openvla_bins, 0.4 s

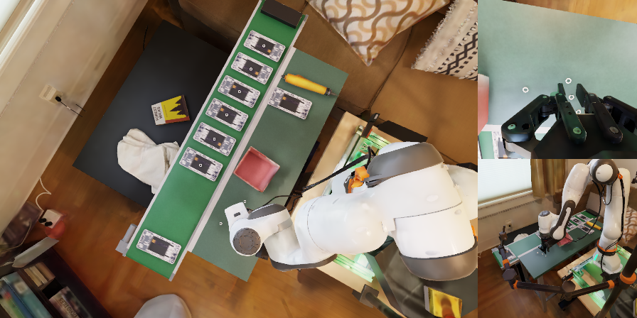R 15 245 1044, -1 12 99, -39 92 -11, 27. Camera 1407, 0 -10 -100

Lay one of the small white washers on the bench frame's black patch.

127 132 138 127 128 129 78
